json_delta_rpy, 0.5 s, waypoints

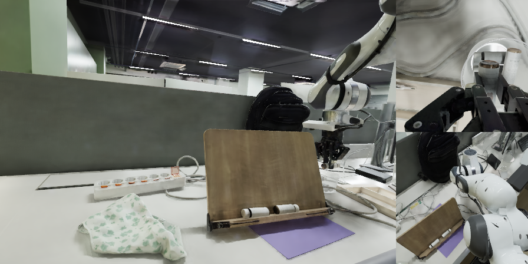R 549 -496 115, -1 1 -100, 99 -12 -1, 22. Camera 44 310 308, 91 -39 -12, -39 -92 7

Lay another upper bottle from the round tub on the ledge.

{"arm": {"position": {"x": -139.8, "y": 59.6, "z": 5.4}, "rotation": {"roll": -0.8, "pitch": -6.1, "yaw": 0.9}, "grip": 0.00}}
